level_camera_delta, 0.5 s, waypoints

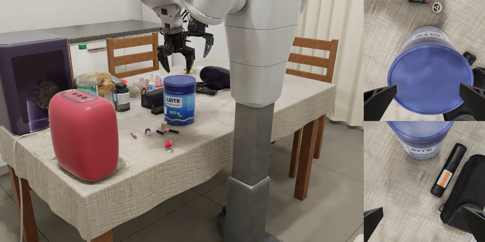R 55 335 1554, -9 97 -24, -93 0 37, 89. L -17 357 1363, 10 97 23, -93 1 38, 85. Camera 577, 0 39 92, 100 0 0

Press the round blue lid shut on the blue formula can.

R500500500500500500501 L479475457501499501504
